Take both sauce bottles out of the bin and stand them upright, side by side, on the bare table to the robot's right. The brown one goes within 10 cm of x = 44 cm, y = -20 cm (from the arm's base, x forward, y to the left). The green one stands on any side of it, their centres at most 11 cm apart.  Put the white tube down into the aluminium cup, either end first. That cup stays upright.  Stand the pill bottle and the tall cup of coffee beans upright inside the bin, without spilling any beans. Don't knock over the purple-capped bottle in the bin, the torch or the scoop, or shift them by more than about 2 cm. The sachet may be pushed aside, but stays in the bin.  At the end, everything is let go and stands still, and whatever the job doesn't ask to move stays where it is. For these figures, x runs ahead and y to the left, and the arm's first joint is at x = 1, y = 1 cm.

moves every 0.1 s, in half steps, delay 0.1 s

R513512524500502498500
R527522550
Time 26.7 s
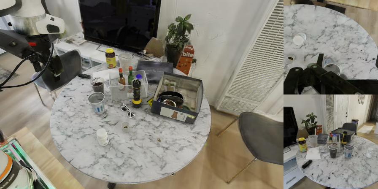C544 R417585364487599498412489546088e369502261

R530524555503502497500
R537530569501504496494
R540534578501504496494
R546536588501506494500
R536528571501504496500
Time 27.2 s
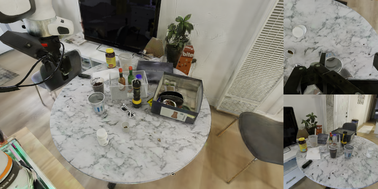C544 R422589373489599500412490547081e373498269

R538528573501506496500
R543530577501506496500
R547532586503506495500
R539526567501506494500
R540530570501506494493
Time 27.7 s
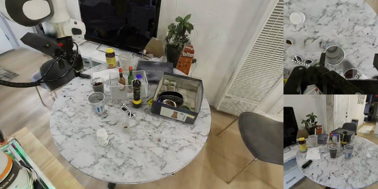C544 R429595385491600502413491548081e380493282

R545530575501506494493
R552534583502506492495
R543528566501504494500
R545532569500504494500
R548532572500506494500
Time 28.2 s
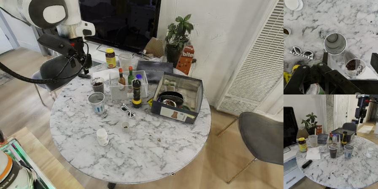C544 R434600397493600503414492550074e387492295

R554536581502506492500
R545528567502506492500
R547532569502504492493
R548534572502504492493
R552536581502506492495
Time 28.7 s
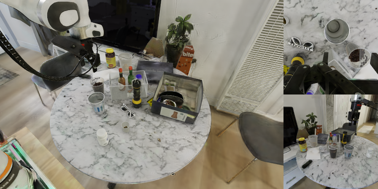C544 R441605408495600505415493552070e394493307

R543530566501506494500
R547532569500506494500
R550534574502504492500
R554536583502504490500
R543530568502504492500
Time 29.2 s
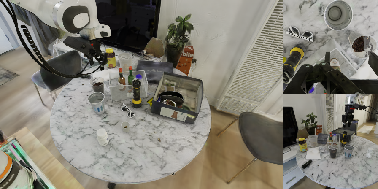C544 R447611420498600506416495553068e400496318

R544534571501504494493
R545534575501506494493
R551536585504506493495
R543530568504504493500
R542534572502504492500
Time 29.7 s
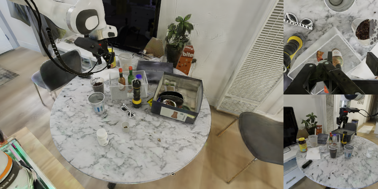C544 R454616432500600507417496555061e406501329

R543536577502504492500
R549538586504506493500
R538532571503504495500
R541534574501504494493
R544534573502504492493
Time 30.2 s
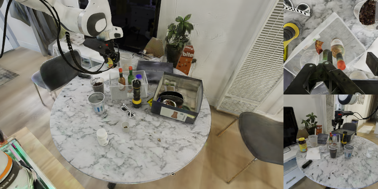C544 R460621443503600509418497557060e412508339

R543532575502506492495
R541532568502504492500
R531524549501504494500
R529520540500504494500
R527516533500504494500
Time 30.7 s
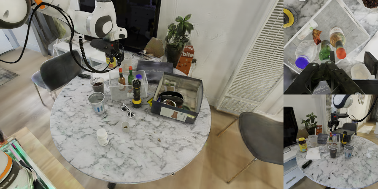C544 R465626454505599511419497558054e416516346

R525514531500502494500
R520512526500502494500
R519512523
R518512521497502495500
R518512519497502495500
